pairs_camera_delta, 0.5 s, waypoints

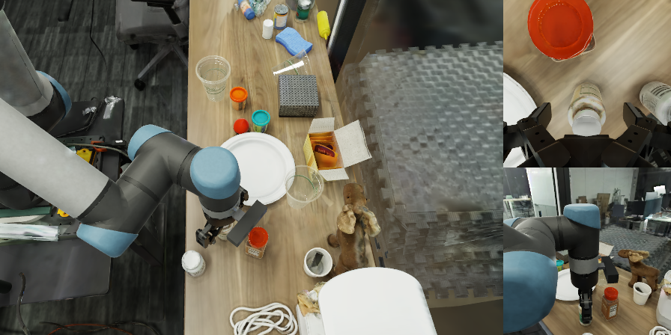R -62 132 784, -2 45 89, -62 69 -36, 85. Camera 827, 3 -45 -89

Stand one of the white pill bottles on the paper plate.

position x=+0 y=-1 z=-2
